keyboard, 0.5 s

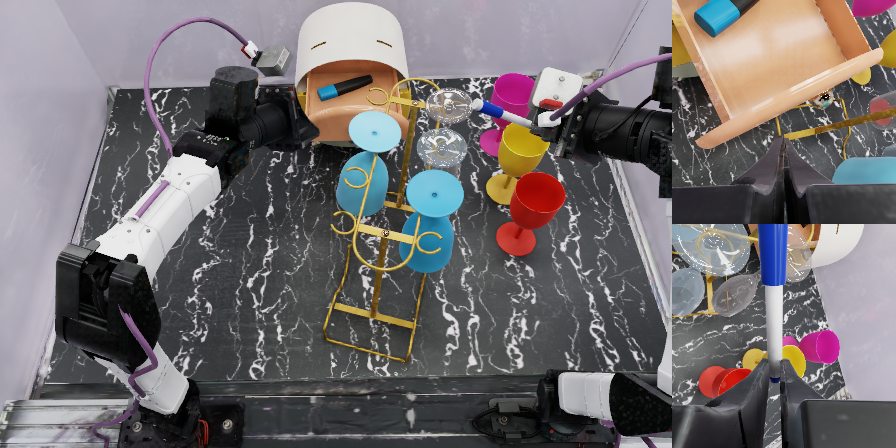R 244 552 466, -66 46 60, 30 -56 77, 9. L -61 712 606, 58 43 69, 80 -42 -42, 0. Camera 951, -3 86 51, 100 3 0

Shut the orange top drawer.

R> x9 L> d10 f36 w24 k4 q6 l8
